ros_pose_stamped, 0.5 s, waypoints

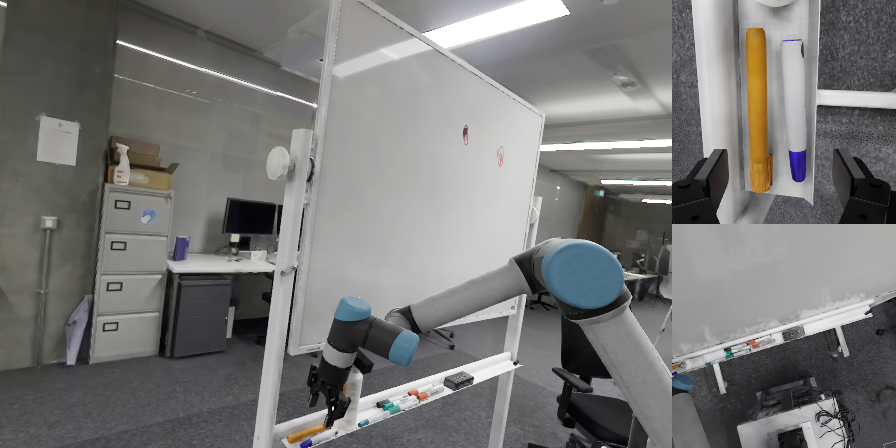R 545 494 72, 23 0 -97, -97 -2 -23, 60. Camera -117 1057 576, 78 -62 -5, -61 -78 14
pose: {position: {x: 0.5450, y: 0.4942, z: 0.0723}, orientation: {x: -0.709, y: 0.695, z: -0.082, w: 0.080}}
gripper: {position: 0.0596}

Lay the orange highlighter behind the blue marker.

pose: {position: {x: 0.5262, y: 0.4962, z: 0.0943}, orientation: {x: -0.709, y: 0.695, z: -0.086, w: 0.084}}
gripper: {position: 0.0850}
